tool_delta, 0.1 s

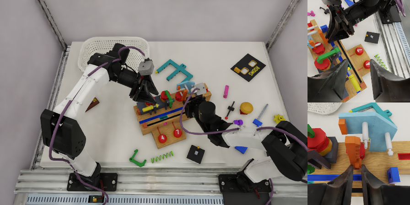R 134 847 501, -35 26 90, 93 5 35, 16. L -1 699 434, 92 33 -23, -19 -15 -97, 40. Camera 958, -1 86 50, 100 1 0

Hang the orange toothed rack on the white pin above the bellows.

R502500507499499500484 L500500500500500500501
